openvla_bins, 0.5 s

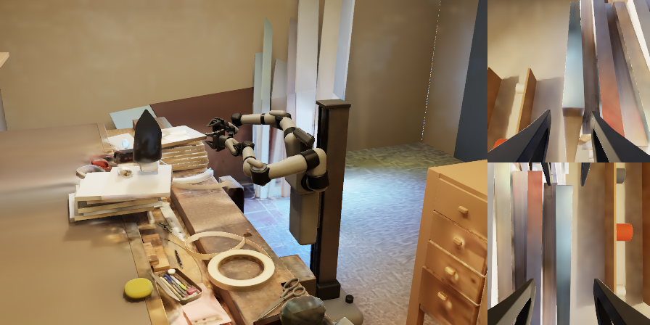R -188 -170 2534, -65 26 -71, 1 -94 -35, 49. L -188 -126 2415, -84 -19 51, 0 94 34, 35. Base. Camera 913, 0 -94 -34

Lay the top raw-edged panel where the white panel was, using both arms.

128 128 128 128 128 128 142 117 126 135 128 128 128 103 128 128 128
